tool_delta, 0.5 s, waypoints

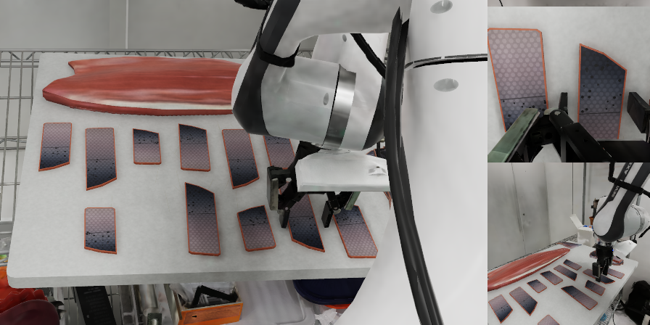R 182 707 714, -1 100 -2, -99 -1 -15, 62. Camera 744, 8 64 76, 99 -13 0

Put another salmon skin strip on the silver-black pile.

R503502499501498502499
